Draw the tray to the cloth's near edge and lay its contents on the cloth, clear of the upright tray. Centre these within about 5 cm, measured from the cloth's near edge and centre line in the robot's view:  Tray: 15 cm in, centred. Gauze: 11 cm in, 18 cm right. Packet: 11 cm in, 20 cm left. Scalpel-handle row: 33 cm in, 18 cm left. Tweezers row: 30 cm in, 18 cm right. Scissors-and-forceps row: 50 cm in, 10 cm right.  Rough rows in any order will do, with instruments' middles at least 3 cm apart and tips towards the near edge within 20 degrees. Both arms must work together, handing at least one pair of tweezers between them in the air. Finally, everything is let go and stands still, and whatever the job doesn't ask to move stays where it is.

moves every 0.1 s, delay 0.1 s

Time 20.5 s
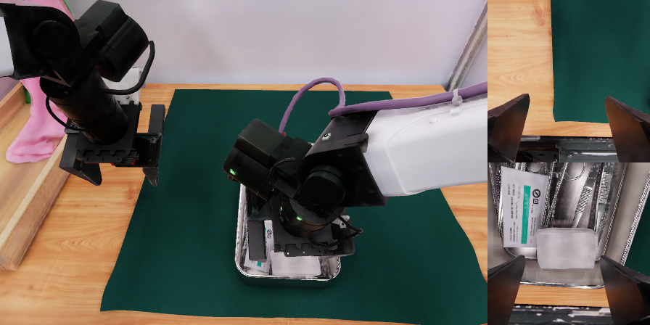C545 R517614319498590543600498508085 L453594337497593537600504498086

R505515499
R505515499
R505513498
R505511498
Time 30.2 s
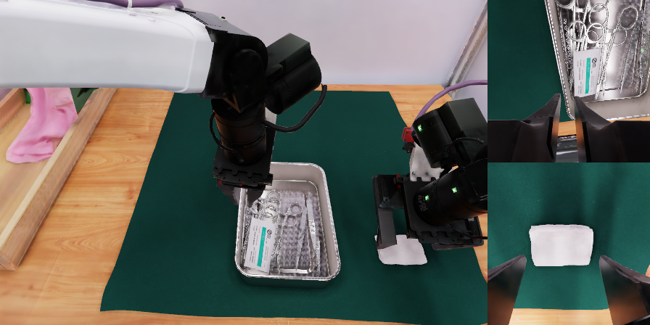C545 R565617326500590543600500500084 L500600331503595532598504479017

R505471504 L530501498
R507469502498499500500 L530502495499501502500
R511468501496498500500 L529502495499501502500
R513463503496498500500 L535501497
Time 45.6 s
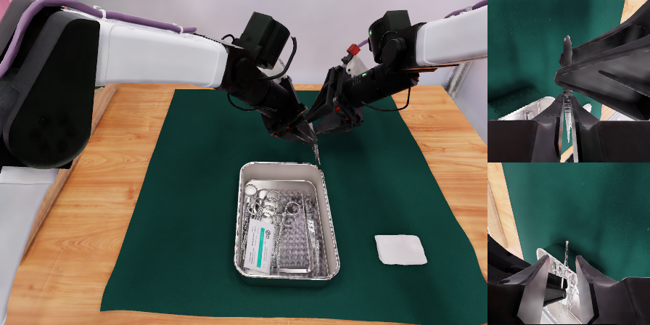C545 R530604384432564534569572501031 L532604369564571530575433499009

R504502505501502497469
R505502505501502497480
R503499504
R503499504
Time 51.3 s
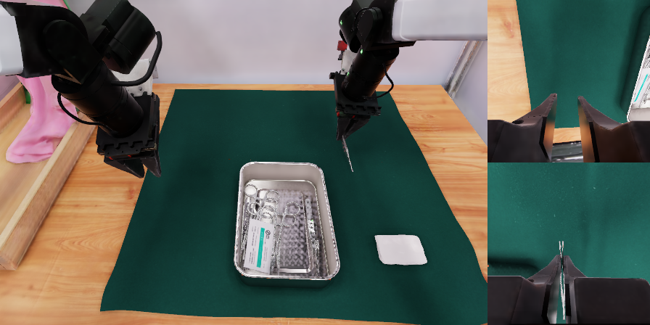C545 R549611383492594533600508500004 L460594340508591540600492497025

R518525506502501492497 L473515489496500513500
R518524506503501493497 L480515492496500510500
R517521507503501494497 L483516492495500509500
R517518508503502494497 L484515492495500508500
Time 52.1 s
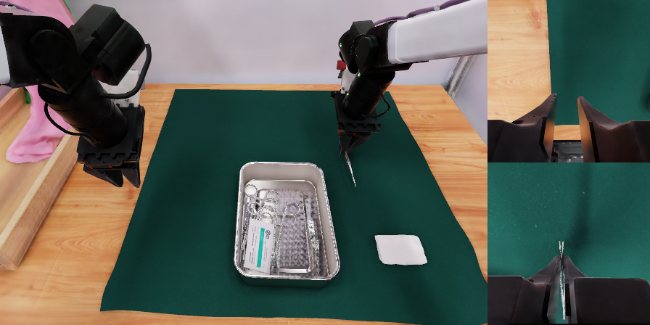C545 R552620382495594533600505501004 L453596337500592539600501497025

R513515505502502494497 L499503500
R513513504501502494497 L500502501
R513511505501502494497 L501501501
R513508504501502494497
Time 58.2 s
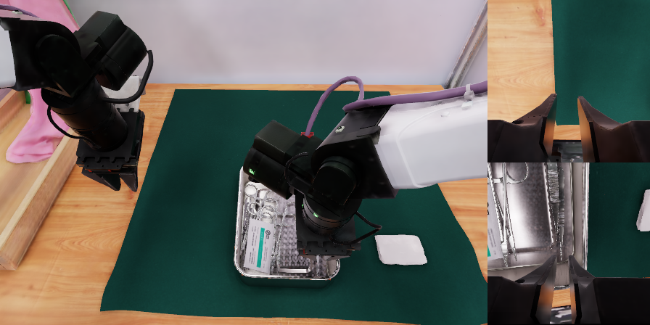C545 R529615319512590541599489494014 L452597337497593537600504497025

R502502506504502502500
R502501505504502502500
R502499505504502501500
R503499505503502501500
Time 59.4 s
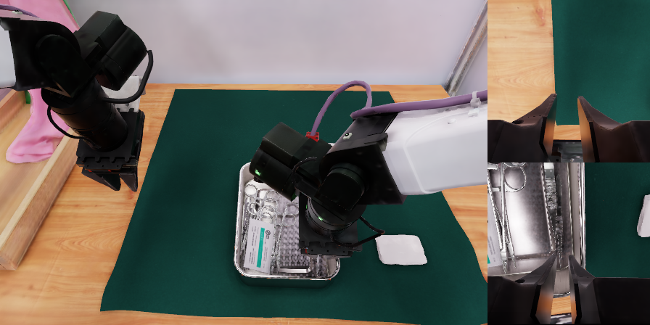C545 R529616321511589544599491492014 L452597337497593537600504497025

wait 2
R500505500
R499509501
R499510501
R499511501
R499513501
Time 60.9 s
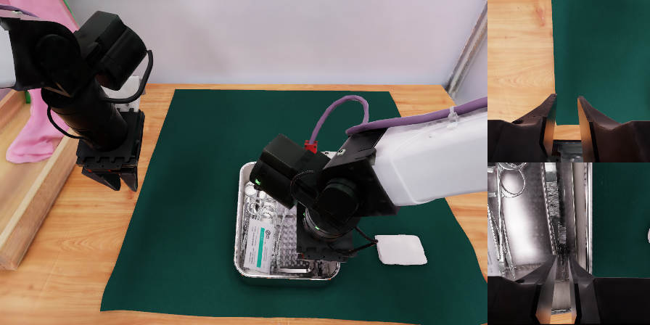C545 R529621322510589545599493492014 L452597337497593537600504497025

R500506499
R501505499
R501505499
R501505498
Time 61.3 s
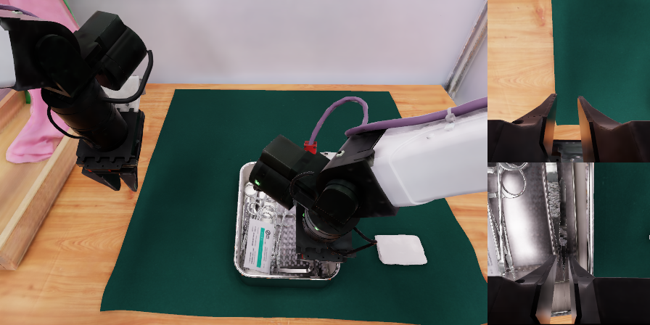C545 R529621322510589545599493492014 L452597337497593537600504497025

R500503499
hold
hold
hold
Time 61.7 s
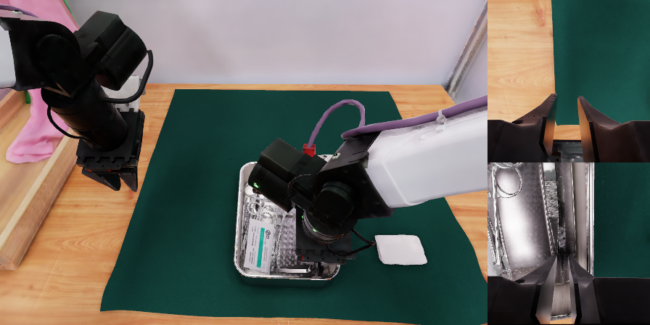C545 R529622322511589544599491492014 L452597337497593537600504497025

R499500500500500500486
R499500500500501500486
R499500500500501500492
R499499500
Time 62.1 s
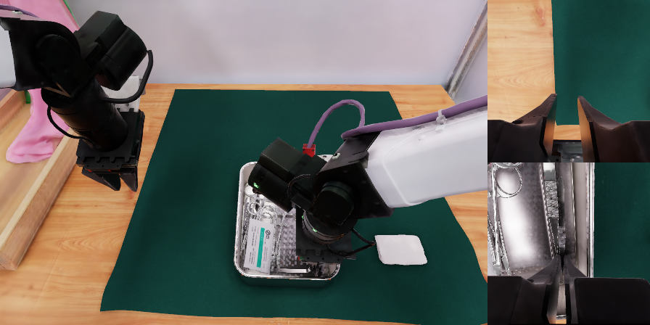C545 R529622322512589544599491492004 L452597337497593537600504497025

R499499500
hold
R499497500
R499494500
R499489500
R499483500
R496472501
R494462501
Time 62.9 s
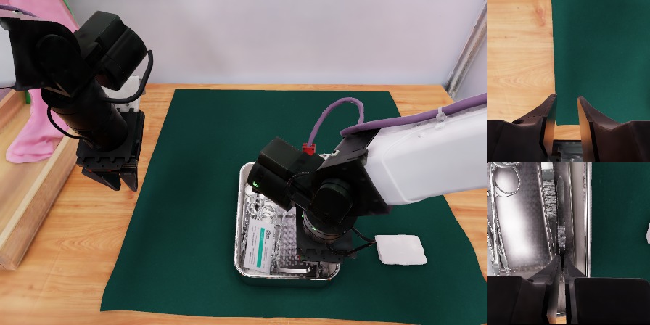C545 R529621321513589543599490492004 L452597337497593537600504497025

R494451501
R494443499
R498456497
R502472495
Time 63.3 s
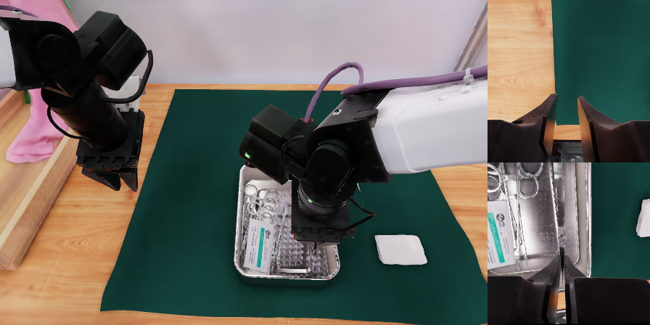C545 R526610324512589544599491491004 L452597337497593537600504497025

R507487493
R506491494
R502491497
R500491499
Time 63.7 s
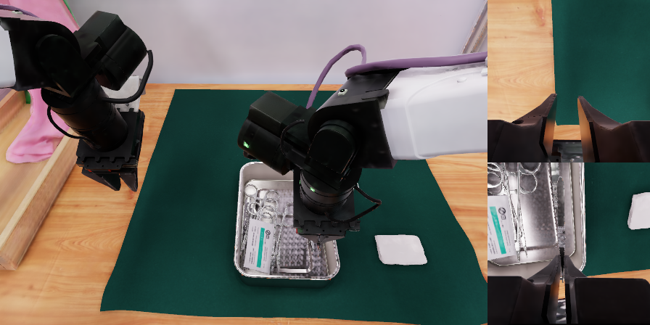C545 R528607322514590542599489491004 L452597337497593537600504497025

R498492501
R497494502
R498497502
hold
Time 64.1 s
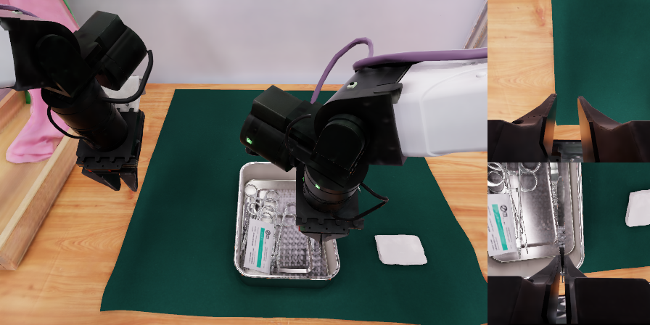C545 R527604322512589543599491491004 L452597337497593537600504497025

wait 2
R509501512500499501497
R519501523500498502497
R526501531500497502497
R530503535500495503497
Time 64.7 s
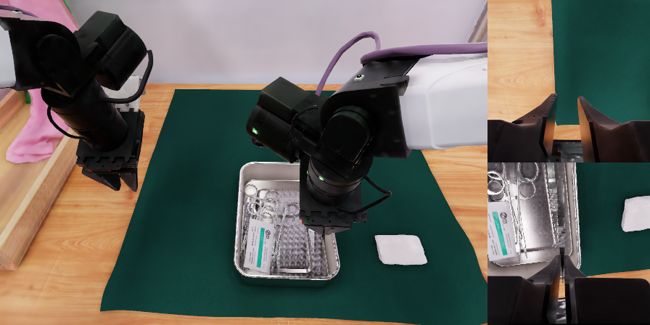C545 R530603326513589545599491489004 L452597337497593537600504497025

R529506531498492503497
R526509529497490503497
R525509530497490503497
R524508531498489504497
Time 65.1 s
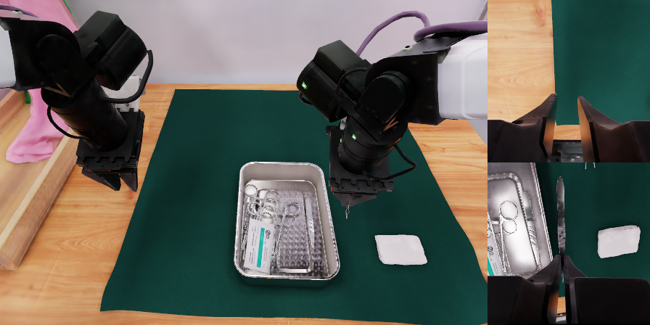C545 R541602337512588545599493488004 L452597337497593537600504497025

R523508532498489504497
R522510534498489504497
R520512537499489505497
R516511538500489505497
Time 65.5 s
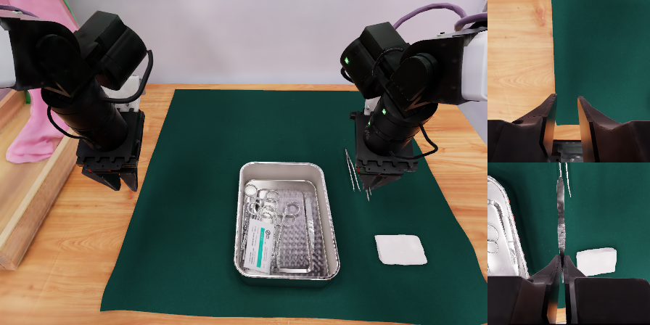C545 R552603345510589544599494490004 L452597337497593537600504497025

R516515540501490505497
R515519540502490505497
R511519535502491505497
R510523532502492505497
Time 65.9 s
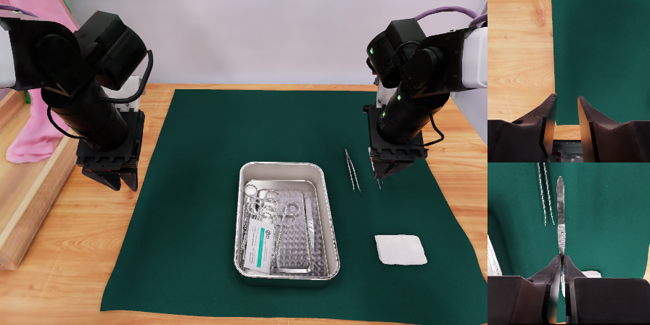C545 R560607354507590542600495493004 L452597337497593537600504497025

R508523531503493505497
R507523531504494505497
R504518525503494504497
R501515522504495504497
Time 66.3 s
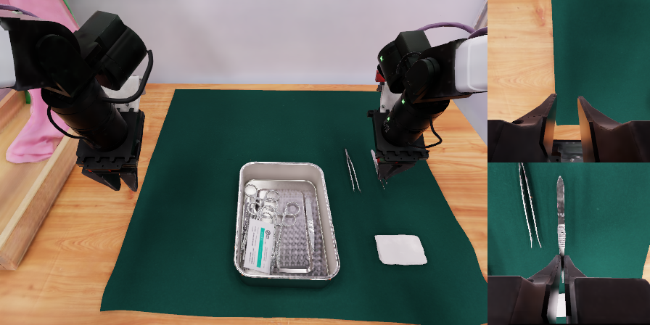C545 R564613359506591541600496495004 L452597337497593537600504497025

R499513521504495504497
R500514520504495504497
R502515518503496504497
R501514516502496504497
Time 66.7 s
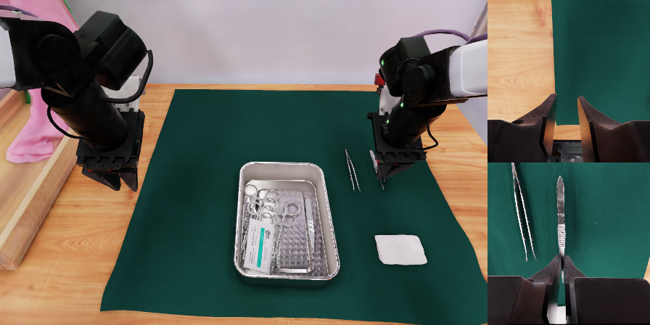C545 R566617363505591542600496497004 L452597337497593537600504497025

R500512515502496504497
R498512513502496504497
R497513512503496504497
R497513511503497504497
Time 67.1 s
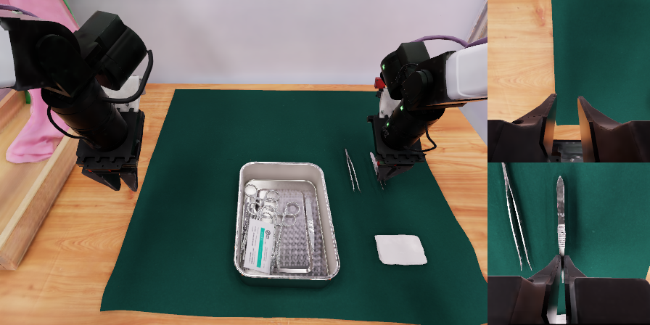C545 R567619364505591542600496497004 L452597337497593537600504497025

R497512509502497504497
R497512506501497503497
R497511504501497503497
R497510504501497503497
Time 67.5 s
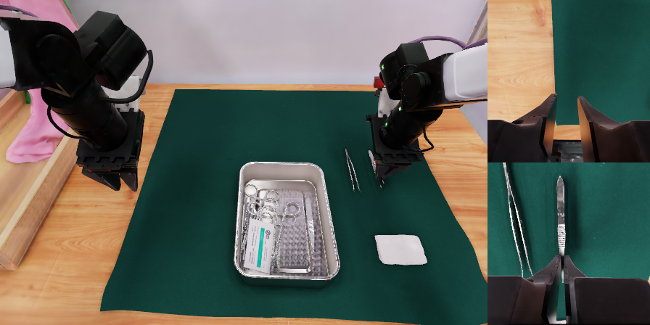C545 R567620366504590544600497497004 L452597337497593537600504497025

R498510503500497503497
R498510502500497503497
R498510501500497503497
R498508500500498502497
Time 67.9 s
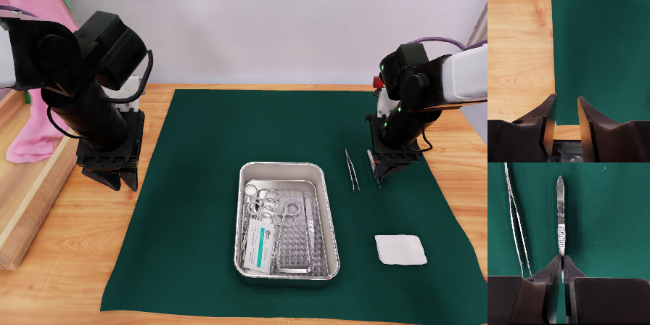C545 R566621367503589545600498498004 L452597337497593537600504497025

R498505498
R499503498
R500501498
hold
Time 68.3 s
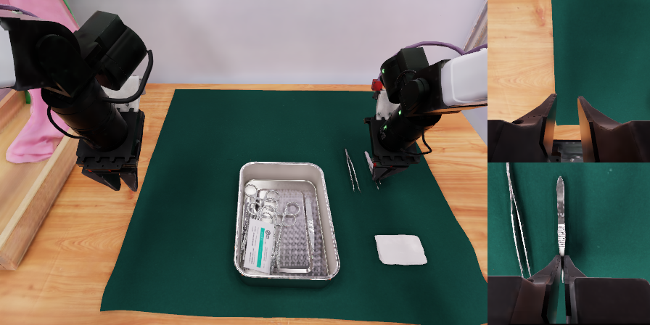C545 R566622367501589545600499500004 L452597337497593537600504497025

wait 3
R501500499499500500514
R501500499499500500511
R500500499499500500509
hold
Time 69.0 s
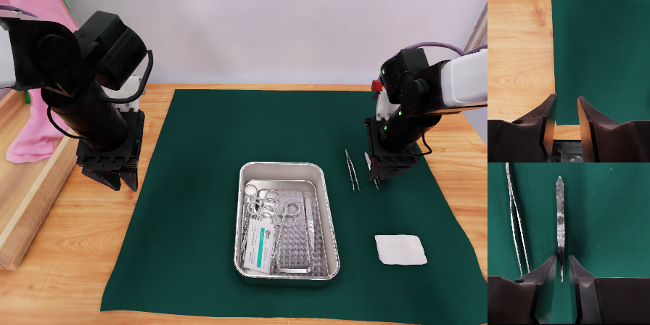C545 R566622367501589545600499500015 L452597337497593537600504497025

hold
hold
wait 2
R500496500
R500492501
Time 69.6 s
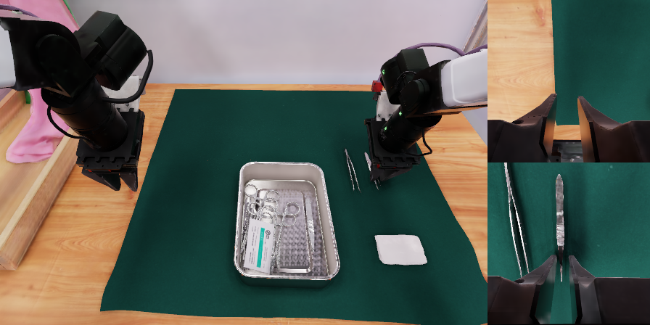C545 R566623366501590544600499500015 L452597337497593537600504497025

R496475500
R492458499
R476446491501501499500
R462438483501502499500
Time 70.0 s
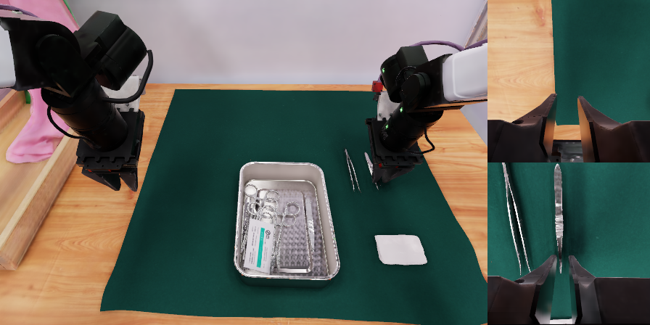C545 R566620364501592540600499500015 L452597337497593537600504497025

R454447475500502498508
R457460471498504498508
R466472470497507497506
R481480478498507497500
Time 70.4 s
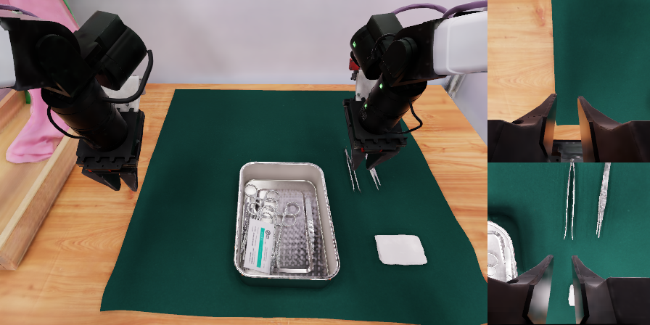C545 R551607358500592539600498504022 L452597337497593537600504497025

R479483481499507497500
R475484482501507497500
R467485479501507497500
R472486485502506498500
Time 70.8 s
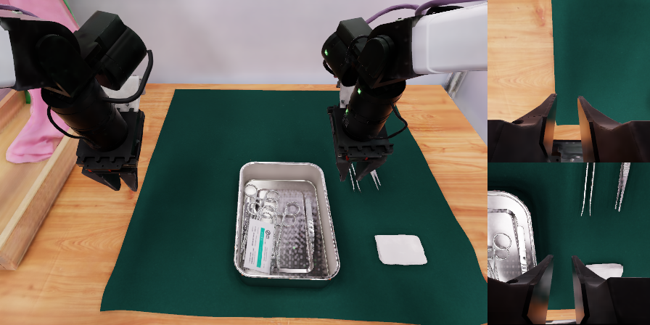C545 R543606351504594534600495502022 L452597337497593537600504497025

R473489484501506498500
R474492484501507497500
R470494481500507496500
R469503480499506496500
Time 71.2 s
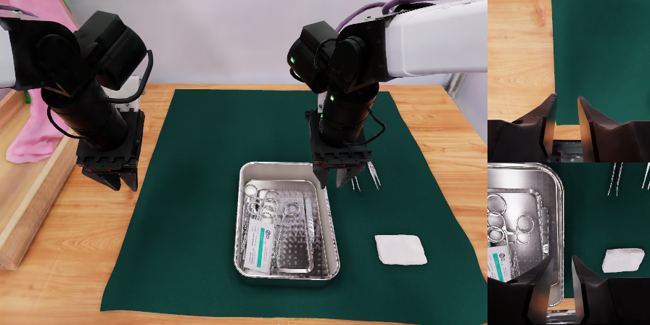C545 R534605345505594532600494501022 L452597337497593537600504497025

R475509482499506497500
R488507490500507497500
R498510496502506498500
R504513500503505498500
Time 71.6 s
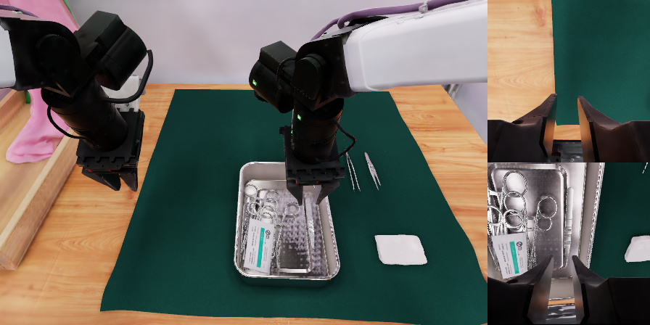C545 R525608339507595529600492500022 L452597337497593537600504497025

R506517501503504498500
R505514502503503498500
R504512504504503498500
R503511505504503499500
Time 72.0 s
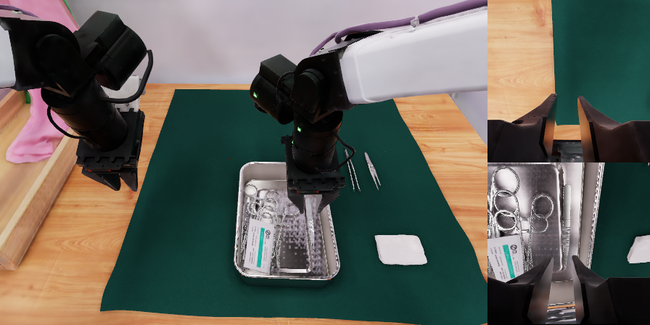C545 R526611338508596528600491499022 L452597337497593537600504497025

R504513504504503498500
R504513503503502498500
R504512504503502498500
R505512504503502499500
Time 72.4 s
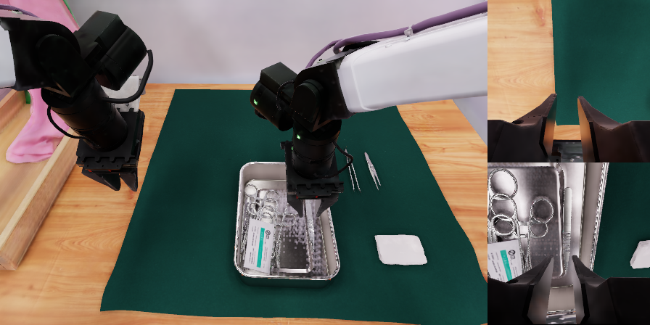C545 R526614338508595529600491499022 L452597337497593537600504497025

R505510504503502499500
R505508504503502499500
R504504504503502498500
R503503504503502498500
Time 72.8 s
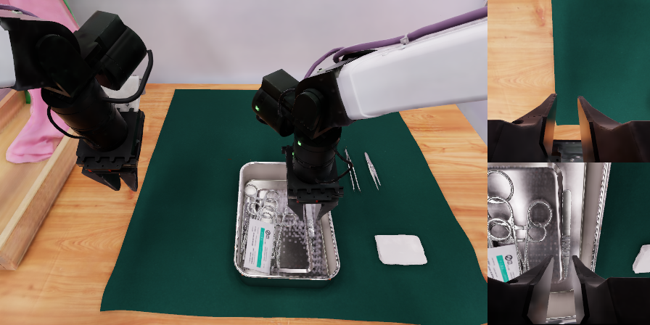C545 R527616338508595529600492499022 L452597337497593537600504497025

R504503503502502498500
R504503503502502498500
R504502502502502498500
R503502501
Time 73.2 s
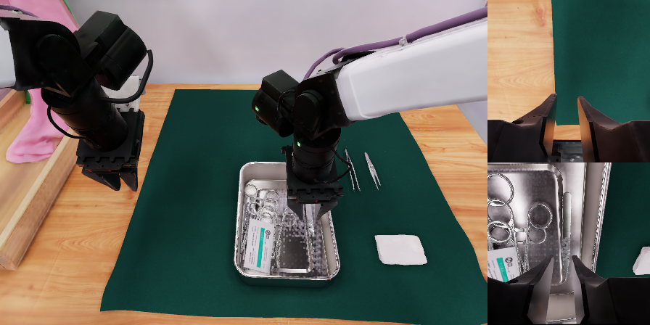C545 R527617339509595530600491498022 L452597337497593537600504497025

R502501501
hold
hold
hold
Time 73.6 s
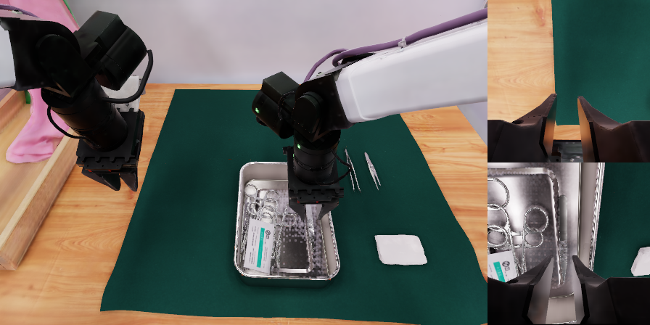C545 R528617339511594531599490497022 L452597337497593537600504497025

hold
R500504499
R500508499
R501512499
R501513499
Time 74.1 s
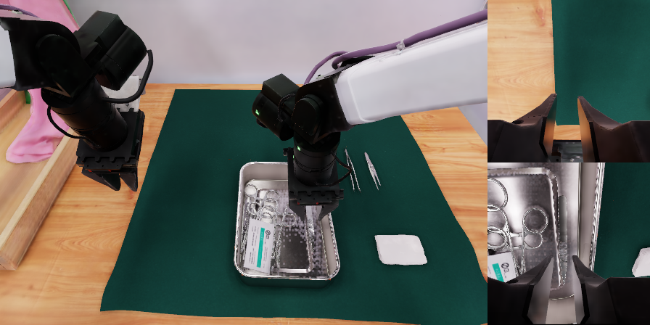C545 R528619339511595531599490496022 L452597337497593537600504497025

R500509501
R499506502
R498505502
R499506502
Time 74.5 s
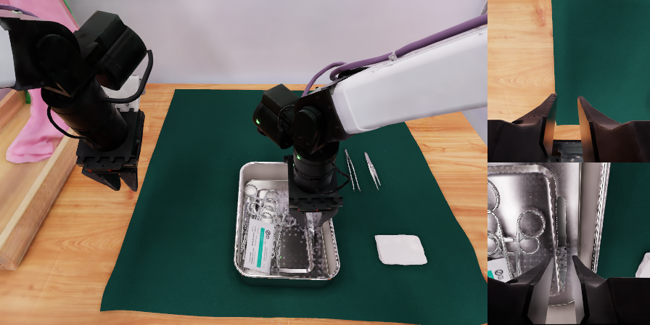C545 R529622338511595530599489496022 L452597337497593537600504497025

R500507501
R500507501
R500506501
R499504501
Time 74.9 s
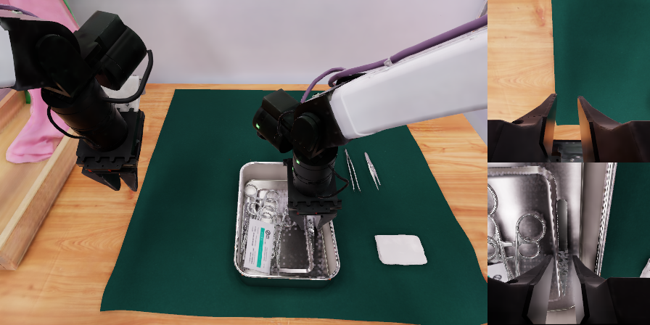C545 R528624338511595531599490496022 L452597337497593537600504497025

R500503501
R500503501
R500503501
R500503501
R500503501
R500503501
R500502501
R500502501
R500502501
R499502501
R499502501
R500502501
R499502501500501501478
R500502501500501501478
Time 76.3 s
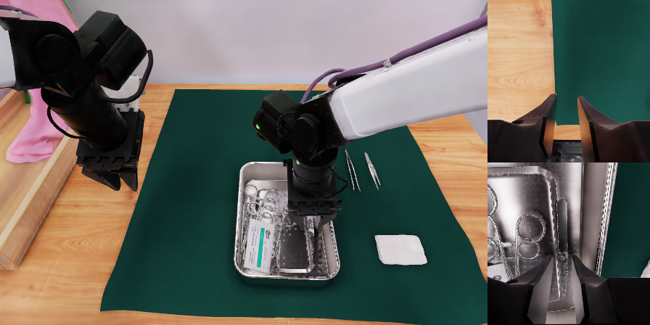C545 R528624339511595531599490496018 L452597337497593537600504497025

R501502500500500500486
R502502498499500499492
R502502498499500499492
R502502498499500499492
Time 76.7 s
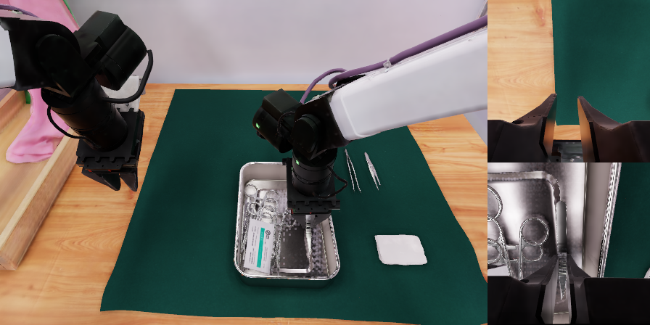C545 R528624339510594532600491496010 L452597337497593537600504497025

R502499498
R502496498
R502490498
R501484498
R501471498
R499457499
R496442501
R492430504503500502492
R494439503503500503492
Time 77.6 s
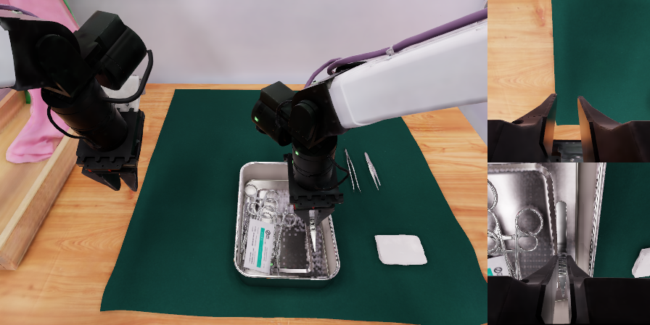C545 R529619339513595528599488496010 L452597337497593537600504497025

R497454499503500503492
R499471496
R499478496
R497479498
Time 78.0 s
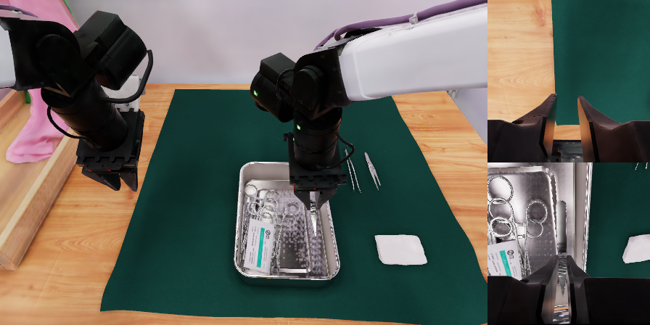C545 R528611339512595529599488496010 L452597337497593537600504497025

R496478500503500502492
R495479501503500503492
R494483503503500503492
R497491502
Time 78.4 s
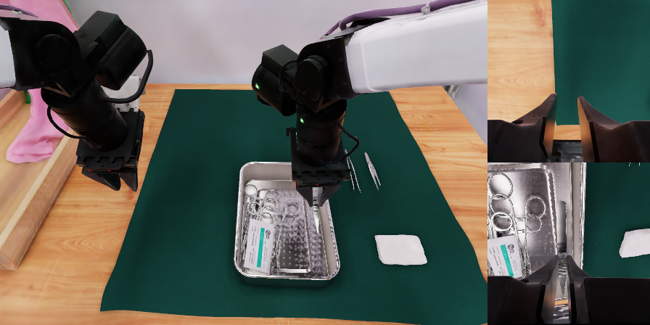C545 R529608339512595529599489495010 L452597337497593537600504497025

hold
R499503499
R499503500
R499503500
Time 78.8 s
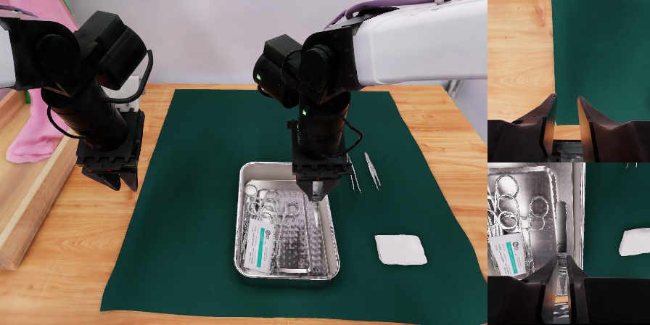C545 R528604339511594531599490495010 L452597337497593537600504497025

R499503500
R499503500
R499503500
R499503500
R499502500
R499502500
R511502508
R524502517500499501492
R534502524500498502492
R541502528500497503492
R542502526500495503492
R539501524500494504492
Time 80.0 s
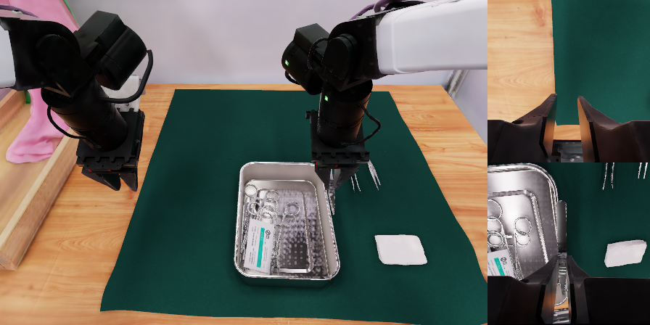C545 R538605346511595530599492492010 L452597337497593537600504497025

R538500524501493504492
R538499524501493504492
R537499525501493504492
R536501527502493504492
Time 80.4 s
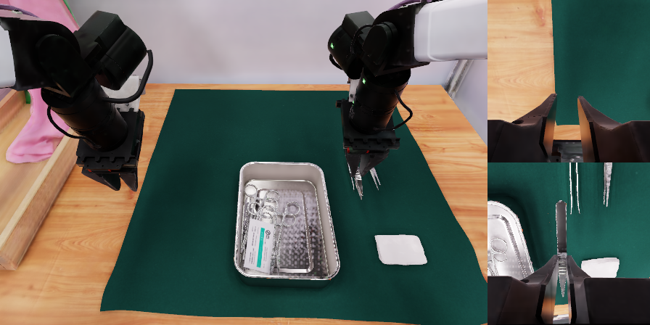C545 R549605353508595530600494493010 L452597337497593537600504497025

R535503530502493504492
R532504532502493504492
R531510532503493504492
R530515531503493504492
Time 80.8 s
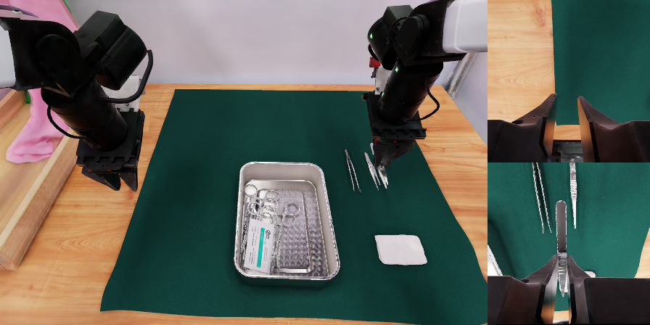C545 R562607360505596529600497494010 L452597337497593537600504497025

R525516526503494503492
R523519525503495502492
R519519525504495502492
R518519524505495502492
